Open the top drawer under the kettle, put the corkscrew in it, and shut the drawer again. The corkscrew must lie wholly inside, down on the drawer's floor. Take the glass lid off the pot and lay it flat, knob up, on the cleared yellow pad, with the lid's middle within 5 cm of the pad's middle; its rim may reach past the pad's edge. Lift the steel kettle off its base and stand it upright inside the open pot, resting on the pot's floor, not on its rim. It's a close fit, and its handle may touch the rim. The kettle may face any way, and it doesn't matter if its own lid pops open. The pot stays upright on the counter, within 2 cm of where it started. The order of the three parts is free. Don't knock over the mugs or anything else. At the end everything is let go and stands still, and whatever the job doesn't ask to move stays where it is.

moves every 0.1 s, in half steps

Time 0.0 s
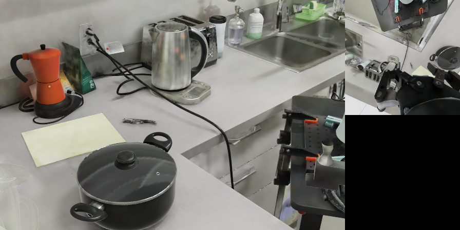C530 R541574529501598520454518413088e658504490

R503530504503498499460
R506560510508498497460
R509586513511496496460
R507574512512496497460
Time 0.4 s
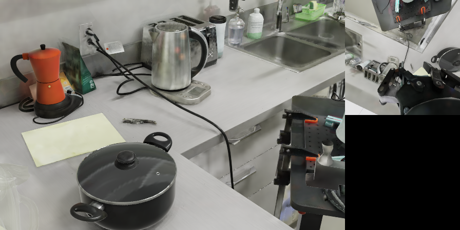C530 R542580530502598521456520413067e658504490

R508576515512498497460
R509578518514498498467
R510588520516498499477
R509572518513498500486
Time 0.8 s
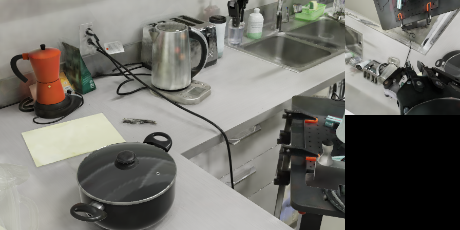C530 R543593532504596526458525413027e656503490

R509574518513498500495
R508576520513498500500
R510586520516498499500
R509570518514498498500
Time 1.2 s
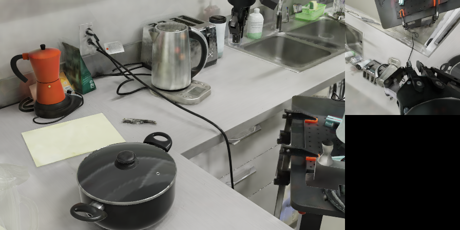C530 R544605533504595531460531413025e653502490

R509574518514498498500
R508578520514498498500
R510588520514498498500
R507572517512498499500
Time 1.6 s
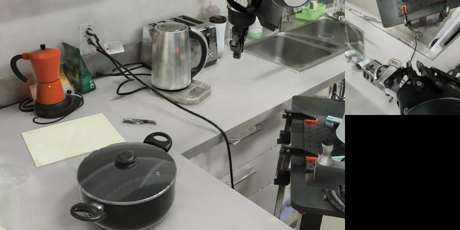C530 R546616535506593537463536415025e647501491

R507574517512498499500
R506578516512498499500
R507588517514498498500
R506572514510498498500
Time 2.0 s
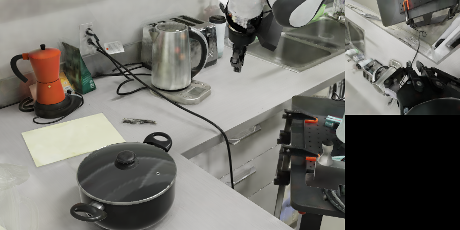C530 R547628538506590543465542417025e638499492

R506576512510498498500
R505580513509498500500
R505590513512496499500
R505576509507498499500
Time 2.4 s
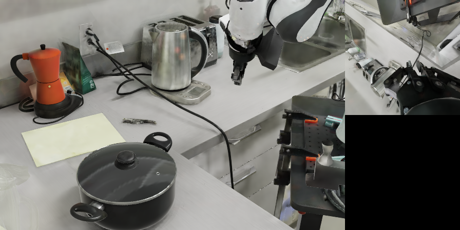C530 R549639540507587548467548419025e627499496

R504580506505498498500
R500584509507498499500
R497592512509498500500
R492576507
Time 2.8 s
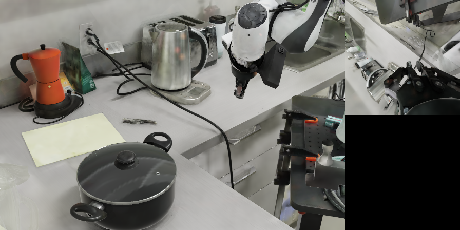C530 R551651541507585553469552420025e615500504

R493580510505500498500
R491582514510498498500
R496592518512498497500
R495576515510500498500
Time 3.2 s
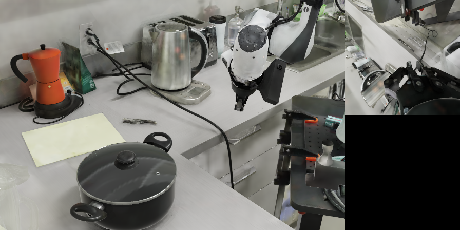C530 R552662542507583556471555422025e602505515

R497580516512502499500
R496584518514502503500
R498588519516502503500
R500596518520506505500
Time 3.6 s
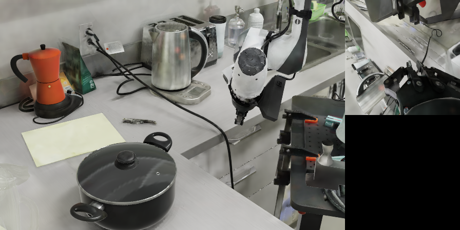C530 R553672544507580560471559425025e592512522

R502600519522508509500
R500592518522508510500
R502594519523510511500
R505594522526514515500
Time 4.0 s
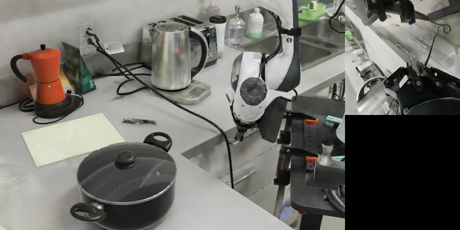C530 R555685547507574567466565432025e578524528

R502580519524512514500
R500578522526504506500
R499572526527498500500
R495560524524496496500
